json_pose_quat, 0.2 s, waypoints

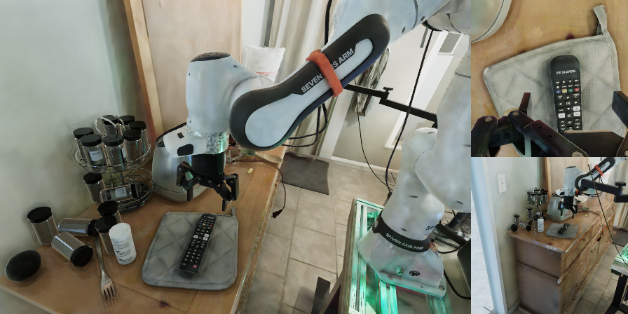R 474 251 90, 1 0 -100, -98 -18 -1, 88. Camera 242 610 498, 35 -77 -53, -89 -45 7
{"arm": {"position": [0.474, 0.251, 0.090], "rotation": [0.004, -0.767, 0.641, -0.005], "gripper": 0.088}}

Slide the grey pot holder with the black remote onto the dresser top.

{"done": true}
